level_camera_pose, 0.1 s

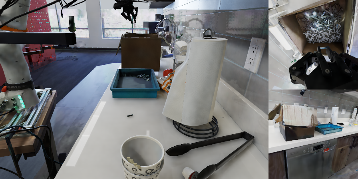R -6 17 1340, 37 87 33, -91 26 34, 23. Camera 380, 0 39 92, 100 0 0
R499504585537587533409526534023

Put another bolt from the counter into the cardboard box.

R500505583537588529410525536000
